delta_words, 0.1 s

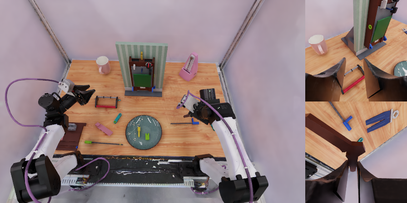R 271 723 337, 1 91 42, 49 -37 79, 15. L -295 663 458, 61 -3 79, 79 0 -61, 36. Camera 917, 2 86 50, 100 -2 0

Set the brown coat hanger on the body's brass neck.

R left 38 up 46 away 38 tipaway 11 cw 3 tipright 1 close 15 L right 0 tipaway 0 close 1
